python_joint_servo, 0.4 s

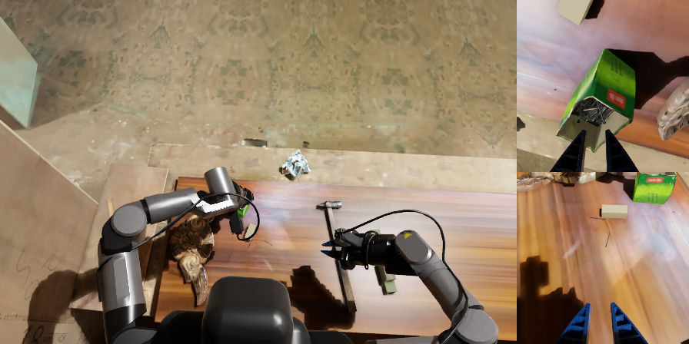R joints -68 -106 89 -106 21 -49 -9, 311 -255 204, 13 72 -68, 98 -22 -4, 16. L joints -92 40 -85 -83 -98 -62 9, 479 36 134, 23 -13 -96, -21 96 -18, 15. Camera 53 -37 1326, 41 1 -91, 6 -100 2
right.servo_j([-1.192, -1.847, 1.561, -1.856, 0.370, -0.851, -0.162])
right.gripper.move(0.016)
left.servo_j([-1.607, 0.695, -1.479, -1.444, -1.703, -1.077, 0.161])
left.gripper.move(0.015)

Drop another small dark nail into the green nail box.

right.servo_j([-1.415, -1.653, 1.588, -2.033, 1.003, -0.716, 0.682])
left.servo_j([-1.530, 0.911, -1.376, -1.548, -1.506, -1.072, 0.137])
left.gripper.move(0.016)
